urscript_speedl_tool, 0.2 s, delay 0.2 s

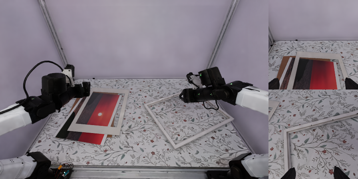R 262 459 498, -28 70 66, 96 16 24, 53. L -278 383 512, 9 29 95, 100 -5 -8, 89. Camera 650, -1 63 77, 100 2 0

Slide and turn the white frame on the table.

speedl(in_tool([-0.056, -0.065, 0.078, -0.01, -0.47, -0.11]), a=5) # right
rq_move(106) # right
speedl(in_tool([0.000, 0.000, 0.000, 0.00, 0.00, 0.00]), a=5) # left
rq_move(0) # left
